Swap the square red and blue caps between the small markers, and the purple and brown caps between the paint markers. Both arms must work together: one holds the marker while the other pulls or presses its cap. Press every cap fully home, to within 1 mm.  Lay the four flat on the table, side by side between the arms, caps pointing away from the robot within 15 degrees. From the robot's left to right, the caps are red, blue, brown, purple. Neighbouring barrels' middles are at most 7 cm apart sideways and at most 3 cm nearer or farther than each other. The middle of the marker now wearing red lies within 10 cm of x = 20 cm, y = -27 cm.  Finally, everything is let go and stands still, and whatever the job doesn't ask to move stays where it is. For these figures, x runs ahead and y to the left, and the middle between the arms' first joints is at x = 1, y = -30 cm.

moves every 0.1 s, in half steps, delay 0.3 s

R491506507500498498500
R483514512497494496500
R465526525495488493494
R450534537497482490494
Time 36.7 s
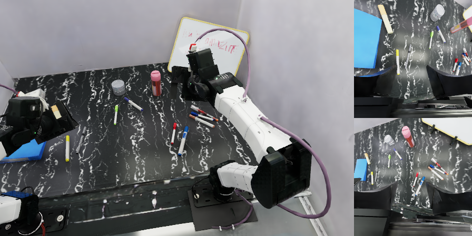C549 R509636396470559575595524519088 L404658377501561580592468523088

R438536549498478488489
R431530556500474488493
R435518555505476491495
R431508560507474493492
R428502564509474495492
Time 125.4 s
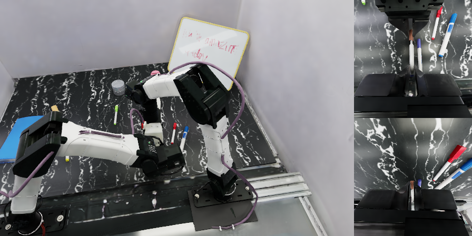C549 R480684384500599510599498512011 L483682359491565575600502509012

R503498490
R503500490
R503500490
R503500490
R501500494
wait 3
R501498496
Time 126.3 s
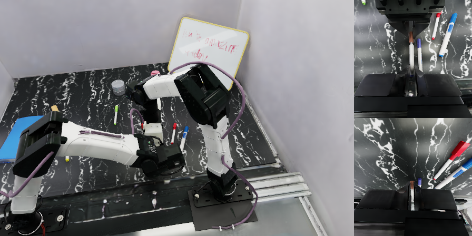C549 R480684382500600508599499512011 L483682359491565575600503509011

R501498492 L500500502
R503498479498500498490 L499500508502500502490
R504500467494498499490 L498500514504500501490
R504500455490498499490 L497500525506500501490
R507500443486498498490 L495500535510498501490
R507504432481498496490 L496500543512498500490
R506508425477498497490 L494498549514496500490
R507496432477498497490 L496494547512494498490
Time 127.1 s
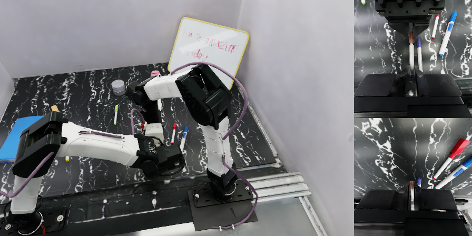C549 R480684381500600510599499511011 L483682358492565575600504508011

R507484432475496497490 L498492547514494496490
R507482432475494495490 L498490547513492494490
R507484432473494495490 L498490547513492494490
R507494432473494495490 L498492547513490494490
R507506432473494495490 L498492547513490494490
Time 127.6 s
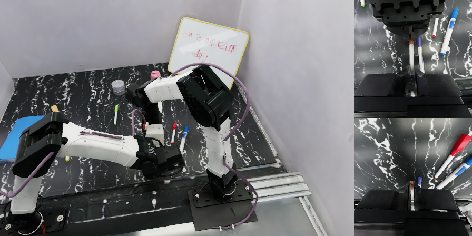C549 R480684381500599511600499509011 L483683358492565575600506505011

R507506432473494495490 L498492547513490494490
R507506432473494495490 L498492547513490494490
R507496432473494495490 L498492547513490494490
R507486432473494495490 L498492547513490494490
R507486432473494495490 L498492547513490494490
R507486432473494495490 L498492547513490494490
R507496432473494495490 L498492547513490494490
R507506432473494495490 L498492547513490494490
R505502447477494497490 L499492538511490494490
R504498457479494497490 L500492530509490493490
R503496465481494496490 L501494526507490493490
R503496473484494498490 L501494520505490493490
R501496478486494498490 L502494518505490493490
R500496484488494498490 L502494514503492494490
R499496490490494497490 L501494510501492496490
R499496496492494497490 L503494506501492496490
R498498500492494497490 L502494502499494496490
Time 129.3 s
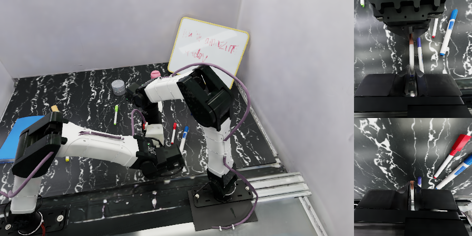C549 R480684381500599512600499509011 L483682358492565575600505506011

R498500500492494499490 L502496502499494496490
R498502498492496499490 L502498502
R497502496492496499490
R498502498494496499490
R498502498494496497490 L502498502
